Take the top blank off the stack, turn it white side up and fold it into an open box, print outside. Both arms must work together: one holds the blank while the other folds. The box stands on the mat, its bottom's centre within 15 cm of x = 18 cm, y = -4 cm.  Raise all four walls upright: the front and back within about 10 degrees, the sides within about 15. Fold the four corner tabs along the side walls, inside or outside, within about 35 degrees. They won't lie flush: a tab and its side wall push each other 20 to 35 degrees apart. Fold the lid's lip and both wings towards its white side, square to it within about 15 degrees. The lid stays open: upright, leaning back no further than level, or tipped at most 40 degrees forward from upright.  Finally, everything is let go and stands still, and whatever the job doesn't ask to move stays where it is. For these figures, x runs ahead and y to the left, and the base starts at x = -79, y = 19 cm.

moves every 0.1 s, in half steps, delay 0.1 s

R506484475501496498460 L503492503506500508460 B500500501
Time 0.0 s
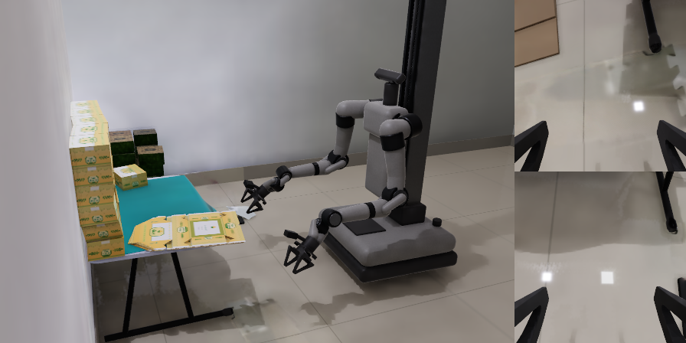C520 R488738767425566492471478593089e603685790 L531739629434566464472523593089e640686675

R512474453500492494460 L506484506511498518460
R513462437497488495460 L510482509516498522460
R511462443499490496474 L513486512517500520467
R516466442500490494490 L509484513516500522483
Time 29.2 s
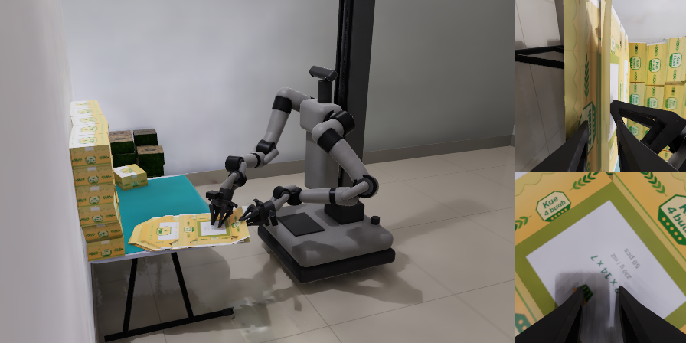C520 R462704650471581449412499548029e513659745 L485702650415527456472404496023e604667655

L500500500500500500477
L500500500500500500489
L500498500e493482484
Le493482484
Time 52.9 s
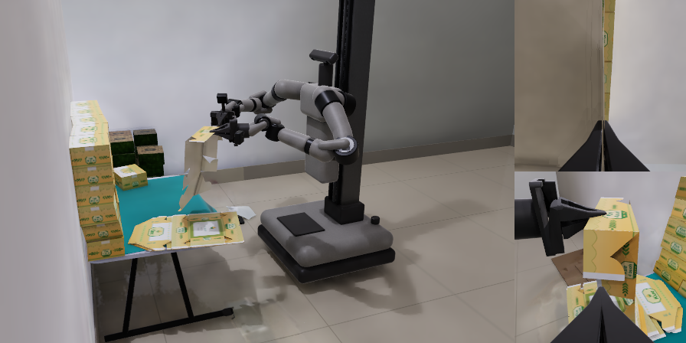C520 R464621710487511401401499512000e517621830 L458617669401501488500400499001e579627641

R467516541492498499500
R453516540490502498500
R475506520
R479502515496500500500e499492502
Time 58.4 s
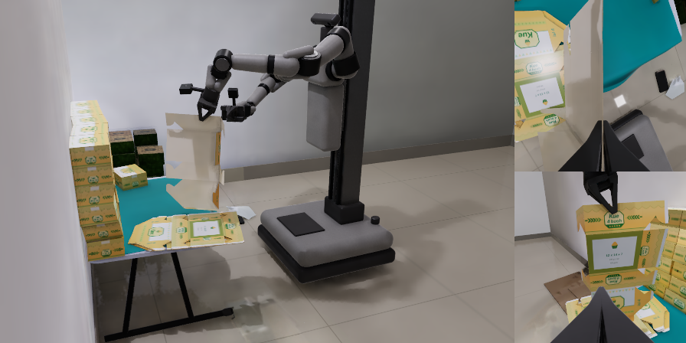C520 R472617728478492403402501522000e531589839 L450605671463589527514476596001e544552654

L502486516468526505499
R500496500 L506490524470528506499
L504486519471526508499
L504486517472526511499
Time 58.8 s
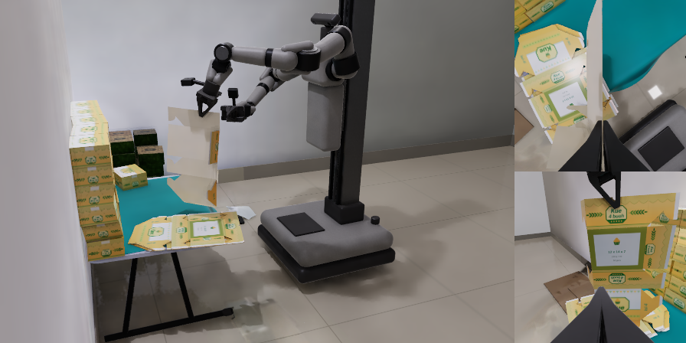C520 R472617728479492403402500521000e530587839 L450603676463592513535500594001e545547655

L506484511472528513499e520468503
L510486506473528513499e527468497
Re489488502 L509482505475528514499
Re489488502 L509482505478528517499
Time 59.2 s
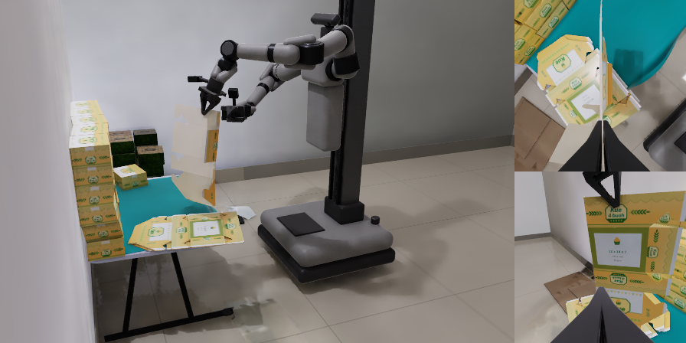C520 R472617728479492403402501521000e530587839 L452601678456590505552521583001e550543654

R496496500 L513486505480528518499
R497494501 L516490502480528518499
L515488501480530518499
L516486504480530518499
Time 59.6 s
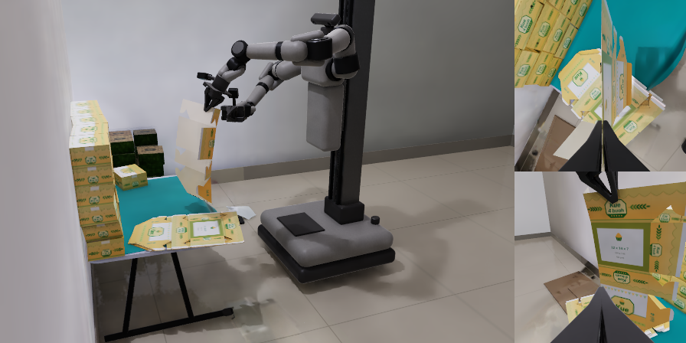C520 R472617728479492403402500521000e529586839 L455600680446584504565538566001e556540651

L515486506480530518499
L516486504480530518499
L516488504483530517499
L515486499486530518499
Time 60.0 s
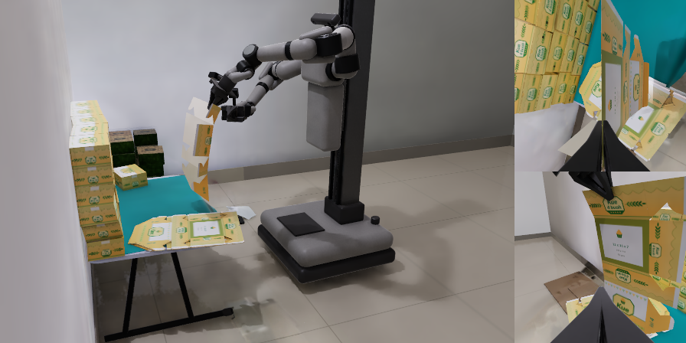C520 R472617728479492403402500521000e529585839 L457598683437577507571554545001e564537649

Re489490500 L515486499488532519499e550500487
Re487488499 L517488496489534517499e551504485
R498496499 L517492496492534516499
R498494499 L518496492494532517499
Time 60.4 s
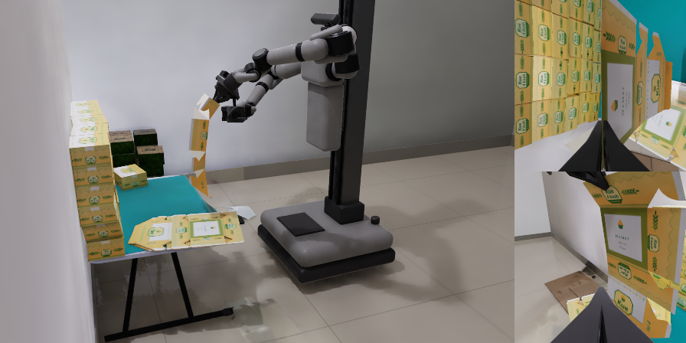C520 R472617728479492403402500521000e528584838 L459595683430570516571566525001e571537646

L520500493496534516499
L517498494496534516499
L516498493496532516499
L511500487497518507499
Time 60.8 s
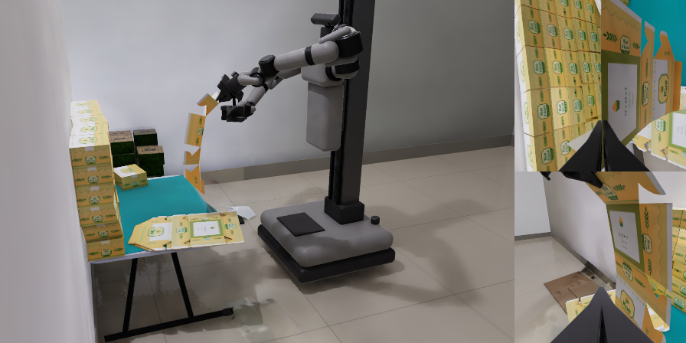C520 R472617728479492403402500521000e528584838 L462594685429562533567574505001e578537645

L511500489497518507499
Re489490500 L512494496495528513499
Re489488500 L510498491496520511499
R496494499 L502500488499504504499
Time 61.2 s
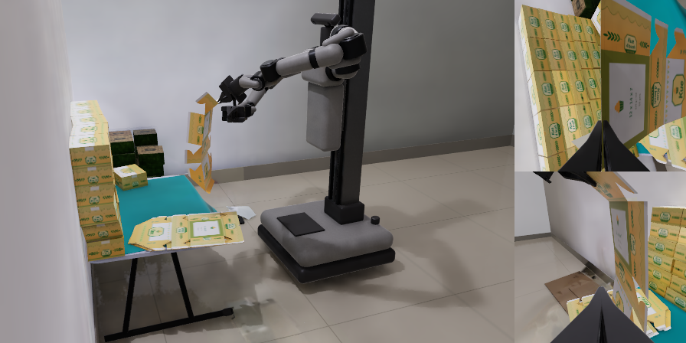C520 R472617728479492403402501521000e527583838 L465594684431558542562578494001e580538644

R498494499 L500498496
R503500499 L499496497
L499496497
L499496497
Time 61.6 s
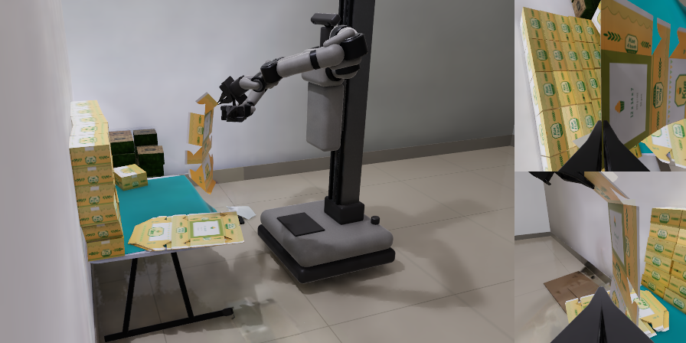C520 R472617728479492403402500521000e527583838 L465594684430558542562578494001e580539644

hold
hold
hold
hold
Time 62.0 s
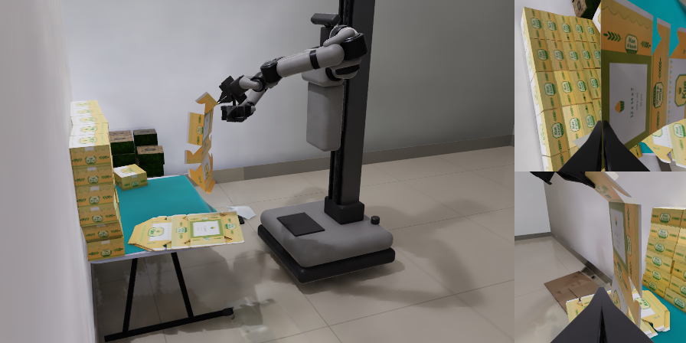C520 R472617728479492403402500521000e527586837 L465594684430558542562579494001e580539644

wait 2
R484502475497500501500
R471506448496500500500
R474502445494500500500
R472496444491500501500
R465500439493500502500
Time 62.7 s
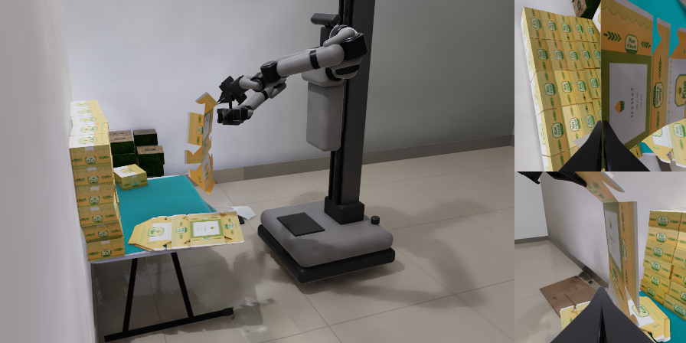C520 R466618719478489403403499522000e529599831 L465594684430558542562579494001e580539643

R470502445493500502500
R457490466493498502500
R437490484
R430490488
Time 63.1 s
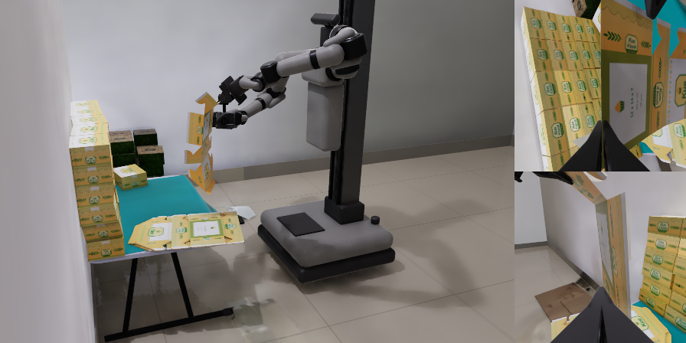C520 R456619712478486403403500522000e526608822 L465594684430558542562579494001e580539643

R436482482
R451484472
R460488465
R473490459
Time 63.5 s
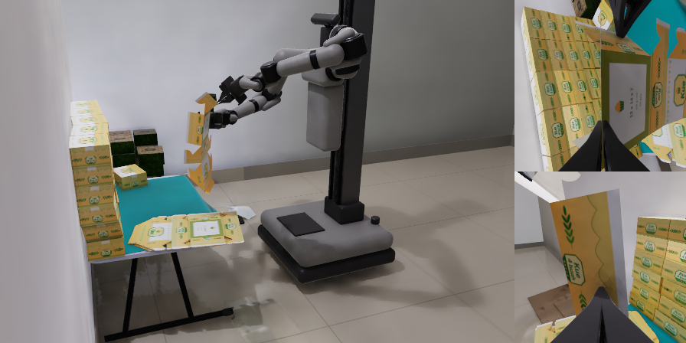C520 R446617707477485404403499523000e521611815 L465594684430558542562579494001e580539643

R484496457
R494496472
R498498489
R511500526
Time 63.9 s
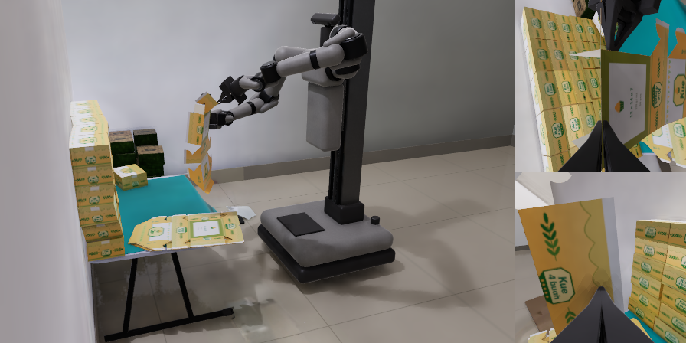C520 R444616703478484404403499523000e519611812 L465594684430558542562579494001e580539643

R520504555
R525506570
R524508571
R529502569
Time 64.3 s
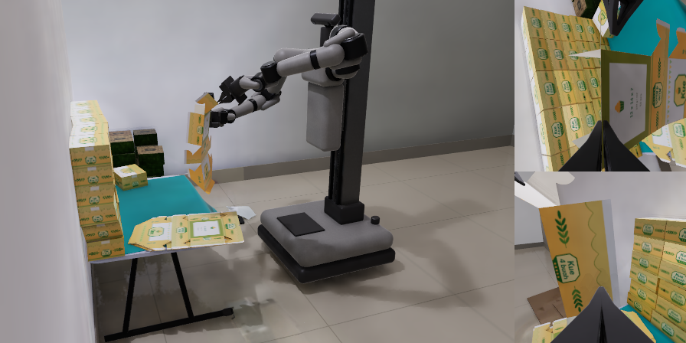C520 R448617716478485404403500523000e523606821 L465594684430558542562579494001e580539643

R527502568
R551478546507498498500
R576452525512498496500
R591428499515496495500e498374566
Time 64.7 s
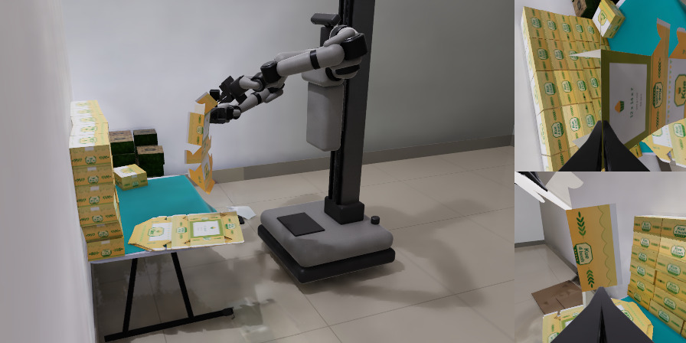C520 R458609724477489403403500523000e525593832 L465594684430558542562579494001e580539643

R588430489519498496500e478346545
R572454464517498496500
R552474449515496495500
R525480456508500497500
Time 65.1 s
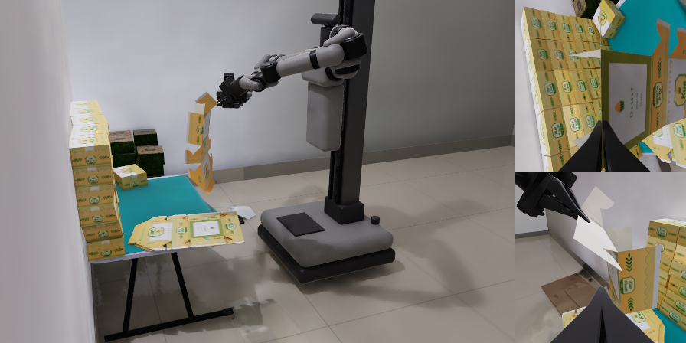C520 R469601719477499403403500523000e523579837 L465594684430558542562579494001e580539643

R503466454
R481462450e482550469
R466448461e473522470
R457436477
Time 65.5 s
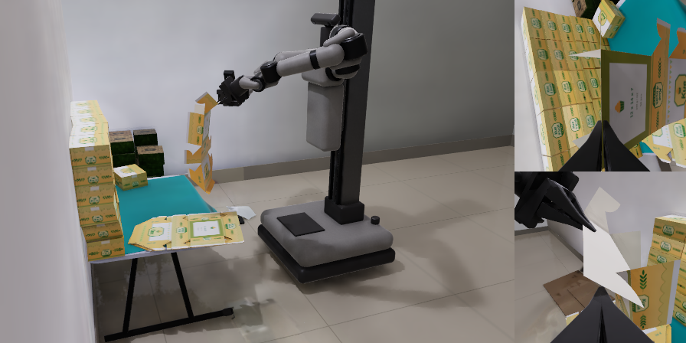C520 R467595710477500403403501523000e521586833 L465594684430558542562579494001e580539643

R461442479
R470458471
R485474477
R497488490e490492494
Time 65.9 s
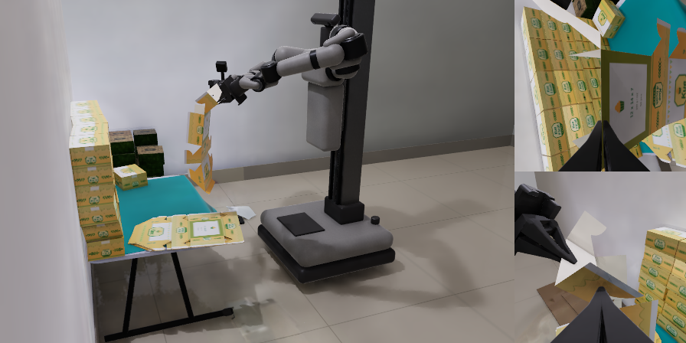C520 R460586707477499403403499523000e517584831 L465594684430558542562579494001e580539643

R511506526e508454524
R516512558
R521516568
R526538561505496498500
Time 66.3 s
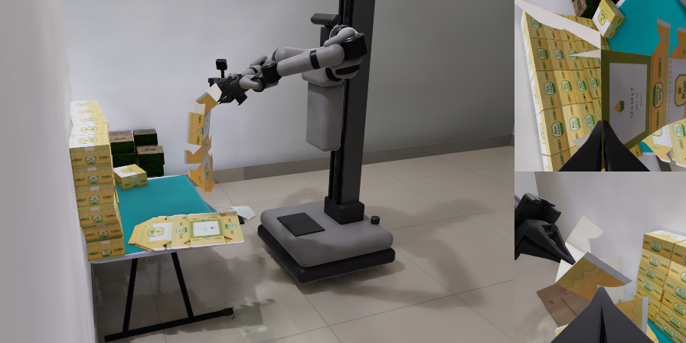C520 R462587717477497403403499523000e519572834 L465594684430558542562579494001e580539643

R524552559506496496500
R521550551506498496500
R513560527508498497500
R509572505508498497500
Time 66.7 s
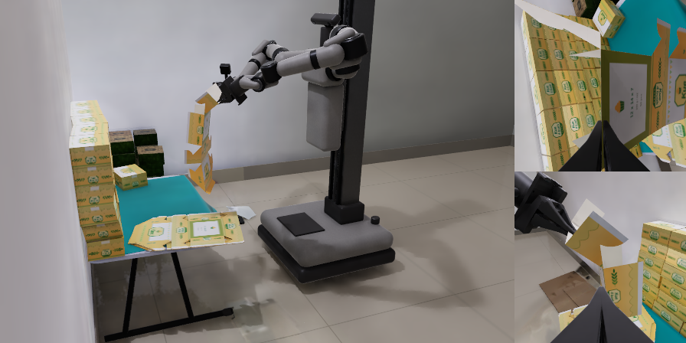C520 R464595724477500403403499523000e521563837 L465594684430558542562579494001e580539643

R505582498506498496500
R503554497
R501550496503500497500e504542495
R502558494505498498500e505546493
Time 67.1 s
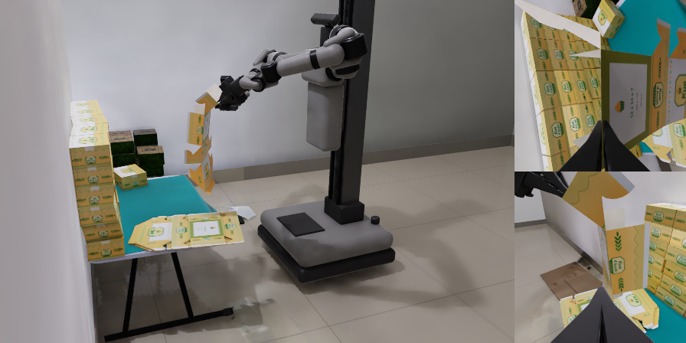C520 R465610724477505403403500523000e523575837 L465594684430558542562579494001e580539643

R500570494
R500542494
R505552493503500497500
R505564493508498497500e507544488
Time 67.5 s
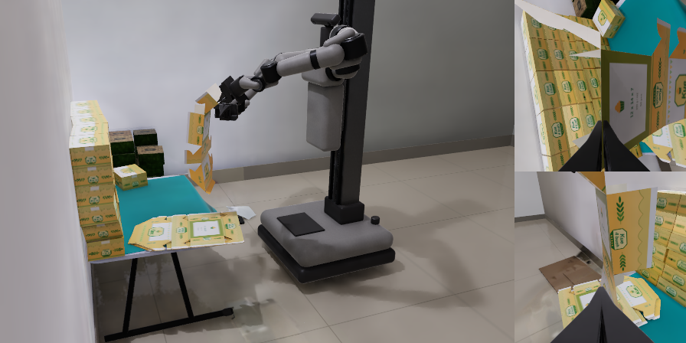C520 R464620724477507403403498523000e524585835 L465594684430558542562579494001e580539643

R502578494506498496500e510552485
R504552495
R501544492503500499500
R503556486505498498500
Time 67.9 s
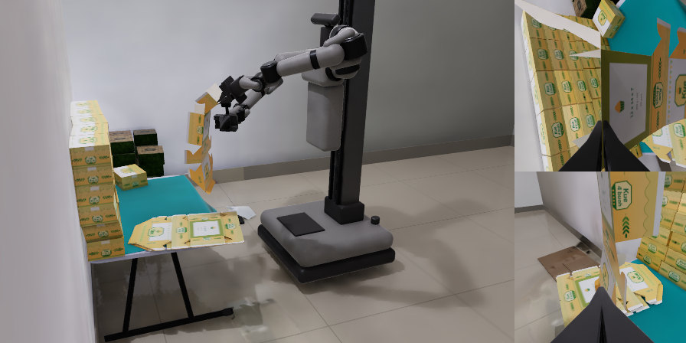C520 R464632723477510403403498522000e526594832 L465594684430558542562579494001e580539643

R501578487506500496500
R506552490502500494500
R503526465
R496514438
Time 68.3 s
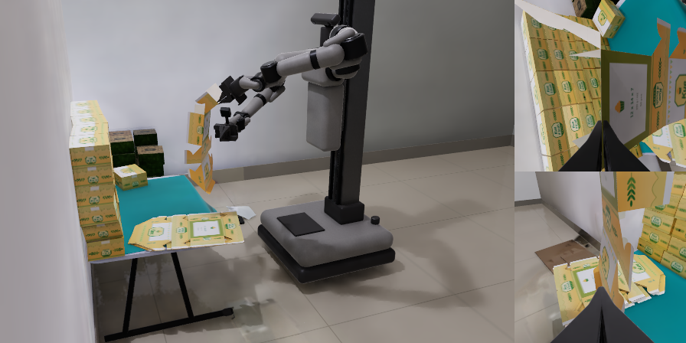C520 R464641721477513404403500523000e527601828 L465594684430558542562579494001e580539643

R493506435501498498500
R468498462
R437494484
R422494491
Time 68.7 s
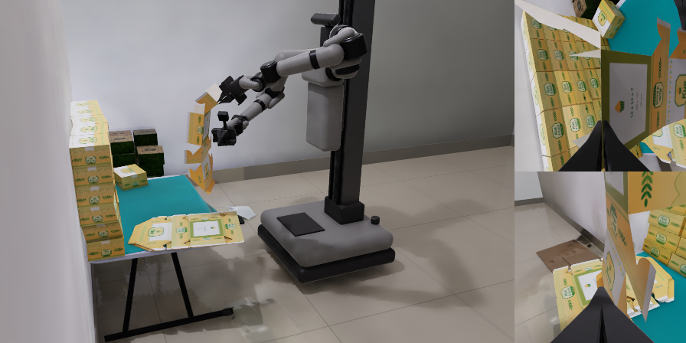C520 R456643712478514404403500523000e524608820 L465594684430558542562579494001e580539643

R431488484
R444490474
R450494468
R474494477
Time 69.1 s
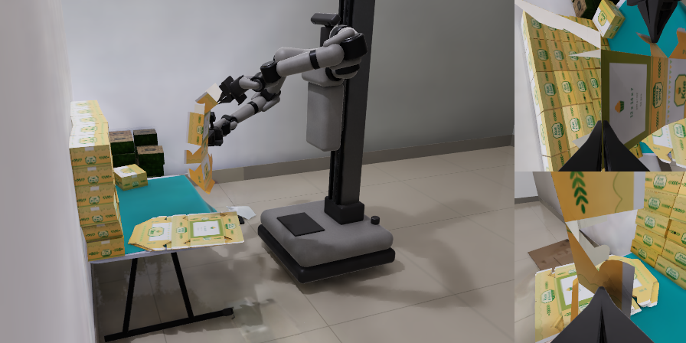C520 R446643709477514404403500523000e520609815 L465594684430558542562579494001e580539643

R491492490
R511498528
R521500555
R520504555e525488542
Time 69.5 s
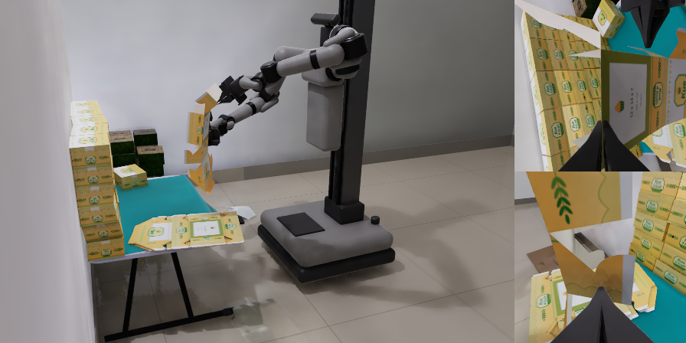C520 R446642713477514404403499523000e521609816 L465594684430558542562579494001e580539643

R523508556e527488541
R531502559
R527506551
R536522535
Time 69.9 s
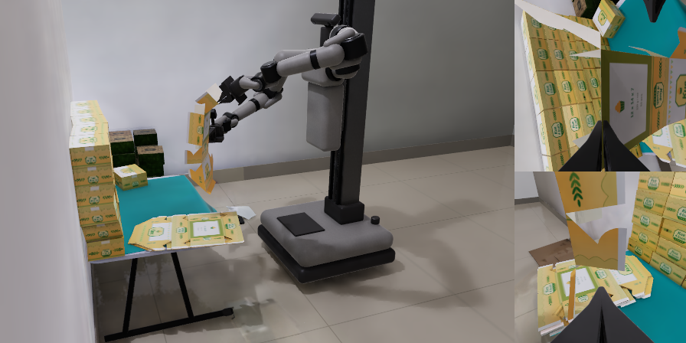C520 R450643724477514404403499523000e525606824 L465594684430558542562579494001e580539643

R548522521501498498500
R549524519
R525516512
R522512504503498499500
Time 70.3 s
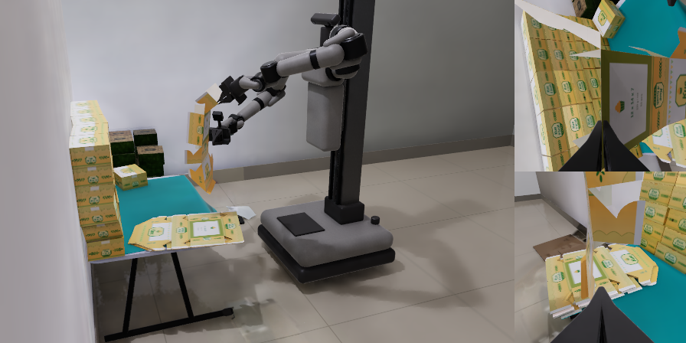C520 R457647727478515404403501523000e528604827 L465594684430558542562579494001e580539643

R523512500
R524512499
R524516499
R520510497
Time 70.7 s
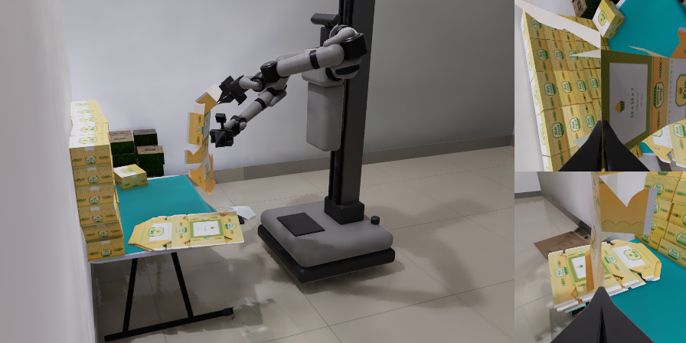C520 R460650727478516404402500522000e530604828 L465594684430558542562579494001e580539643

R518506498502500501500
R518506498
R520508499
R517508500
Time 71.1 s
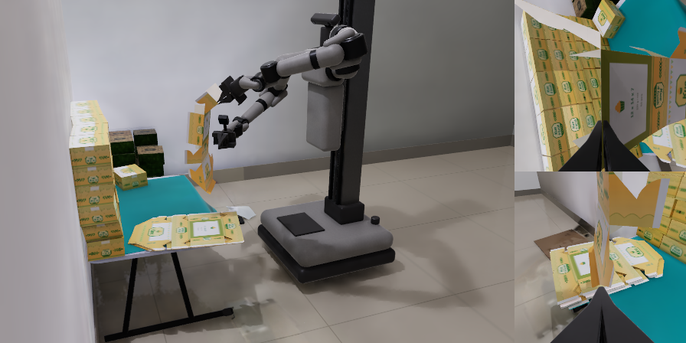C520 R462651727478517404403499523000e530605829 L465594684430558542562579494001e580539643

R511504498
R507498498
R503496497
R503496499
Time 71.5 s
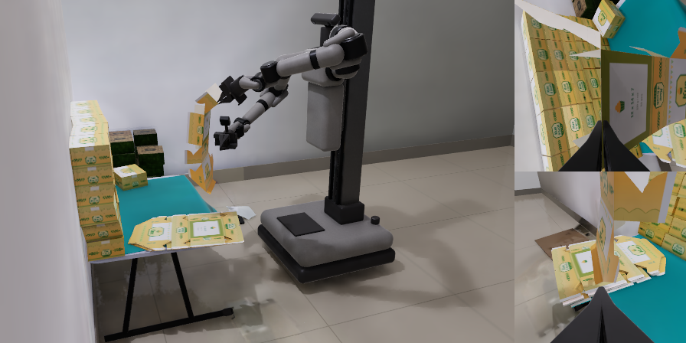C520 R463652727478517404403499522000e531605829 L465594684430558542562579494001e580539643

R503496499
R503496497
R503498499
R502500501
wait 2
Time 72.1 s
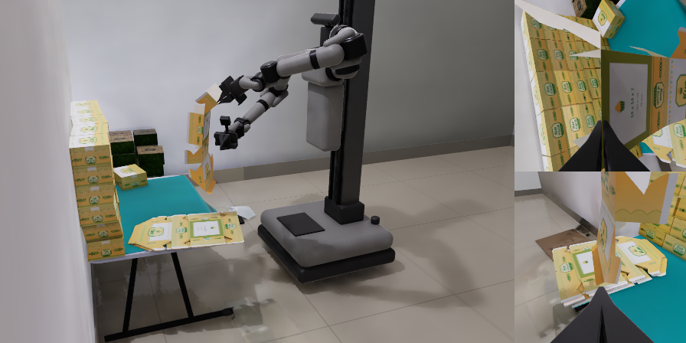C520 R464652727478516404402500522000e531606828 L465594684430558542562579494001e580539643

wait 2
R500516477503500497500
R499536452505500498500
R497538445505500498500
R484518440
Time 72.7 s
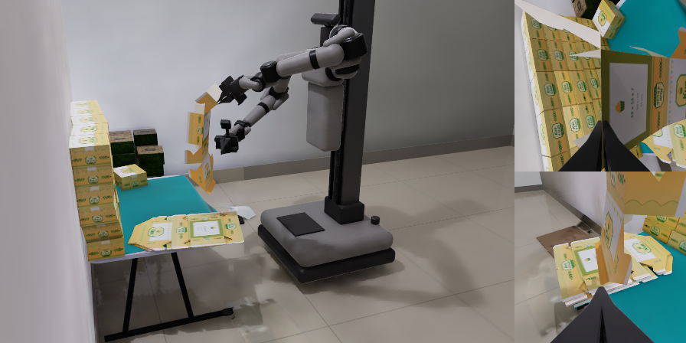C520 R465658719479519404402500521000e531611823 L465594684430558542562579494001e580539643

R475502432
R478496446
R462498477
R440508500
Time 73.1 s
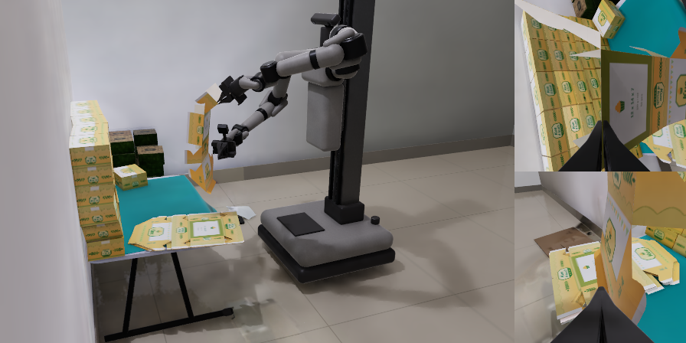C520 R459659712479519404402500522000e528616815 L465594684430558542562579494001e580539643

R430508499
R434496483
R448496469
R455498466
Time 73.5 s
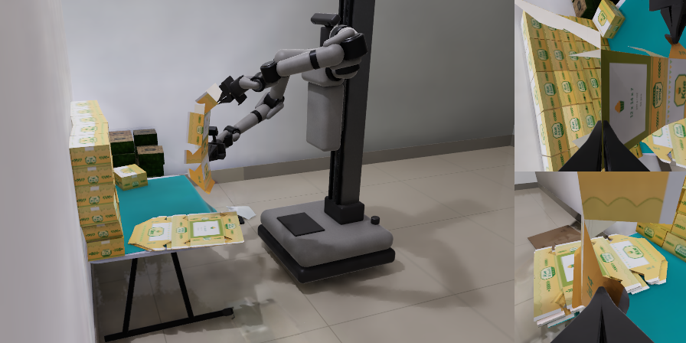C520 R448660709478519404402499522000e523617808 L465594684430558542562579494001e580539643

R468498462
R475496460
R486496475
R495498490
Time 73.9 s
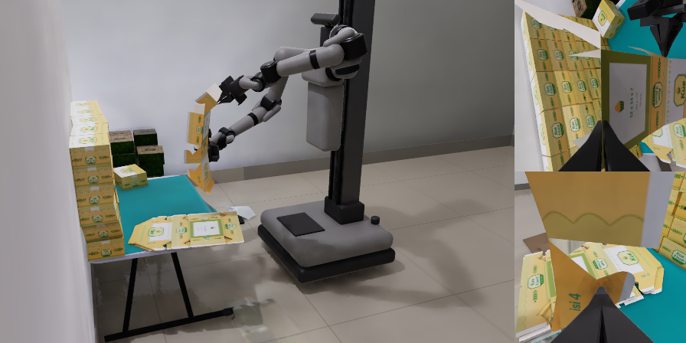C520 R444659703478519404402499522000e521618804 L465594684430558542562579494001e580539643

R507502526
R517504556
R519504572
R522508575501500496500
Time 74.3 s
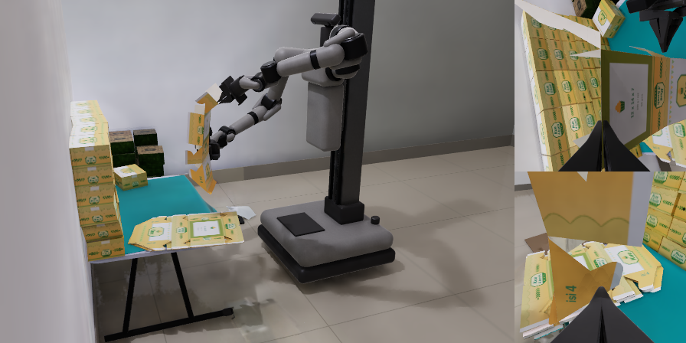C520 R446659713478520404402500522000e523616809 L465594684430558542562579494001e580539643

R526504572500500494500
R521504566
R522514538496498483524
R523524513488498470524e516510502
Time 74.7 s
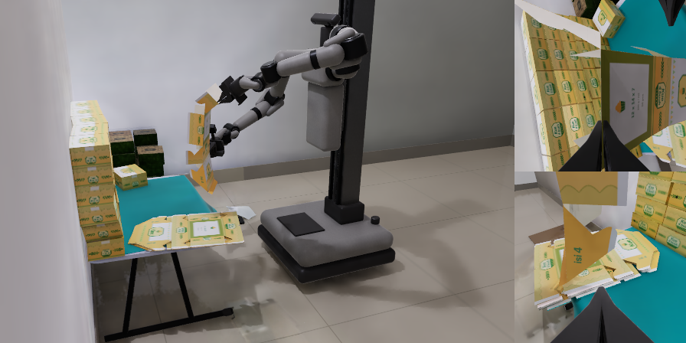C520 R451660723481519404403508521013e527615815 L465594684430558542562579494001e580539643

R519528490487500463519e513520484
R515536482487502461500
R515530473485500462500
R515528472485498462500
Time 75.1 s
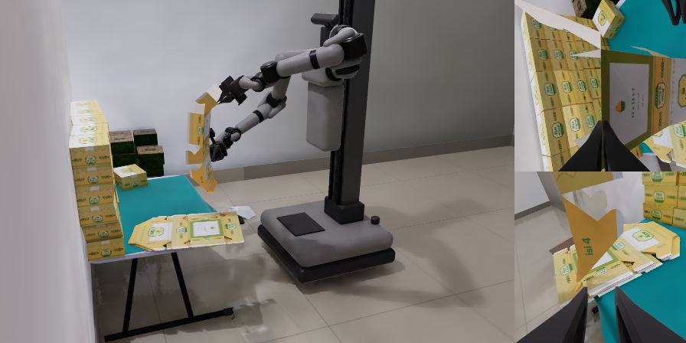C520 R453666721483514402407531520023e528617813 L465594684430558542562579494001e580539643

R516528470487498461500
R512522468487500463500
R512522468484500464500
R514526469485498462500
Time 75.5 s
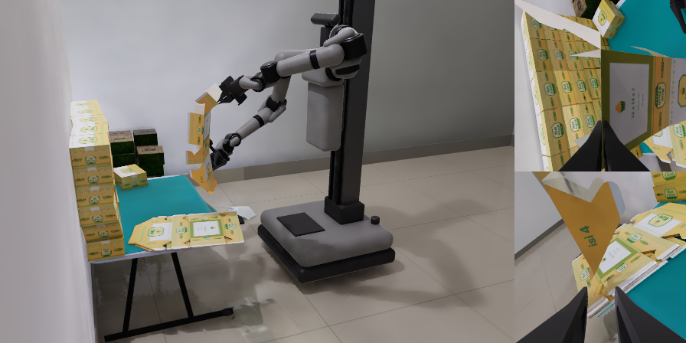C520 R456672716487508401420559515023e527620807 L465594684430558542562579494001e580539643

R511516478492498477500
R505508481492498482500
R505508481492500477500
R505514481490500475500
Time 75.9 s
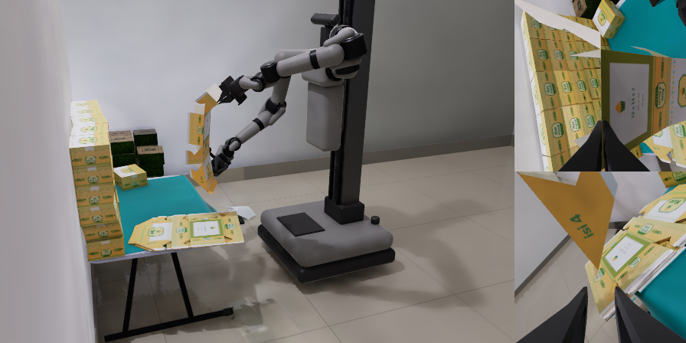C520 R458675713488505401429569512023e527622803 L465594684430558542562579494001e580539643

R505508487492500486500
R502504488494498489500
R505504487494498487500
R505508487496500483500
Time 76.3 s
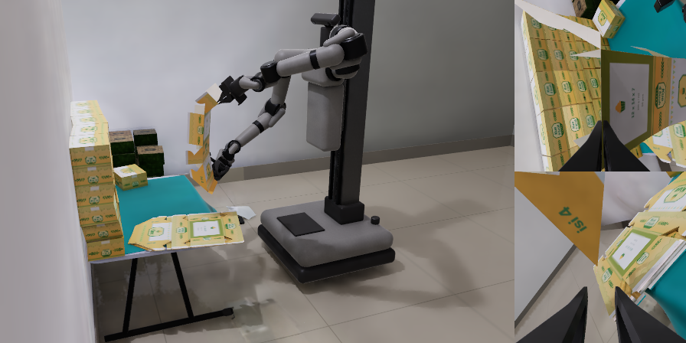C520 R459678711489503401436576509023e526623800 L465594684430558542562579494001e580539643

R503506486493500484500
R503506486493500484500
R502502490495500490500
R498496493498500495500
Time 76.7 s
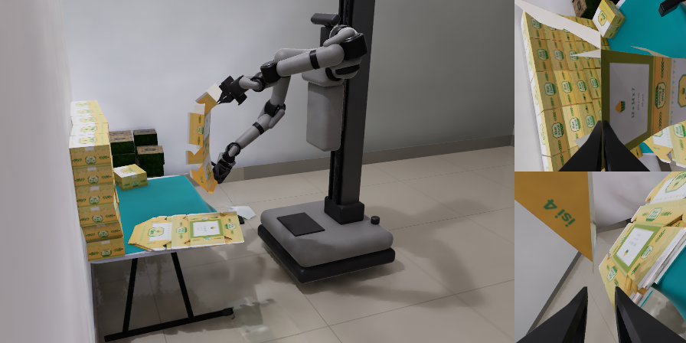C520 R460680709489501401442582507023e525624798 L465594684430558542562579494001e580539643

R497496497
R499496497
hold
hold
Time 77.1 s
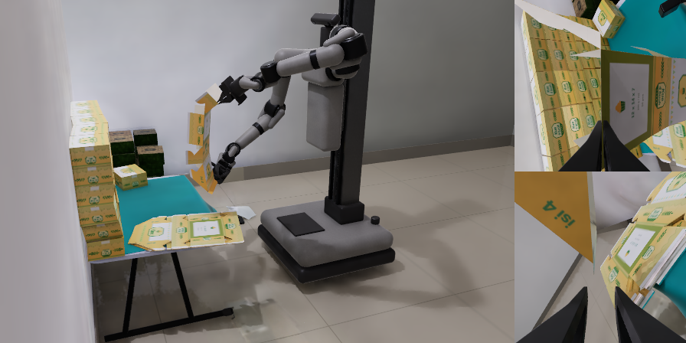C520 R460679709489500401443582506023e525624797 L465594684430558542562579494001e580539643

hold
R496498499
R498498499
hold
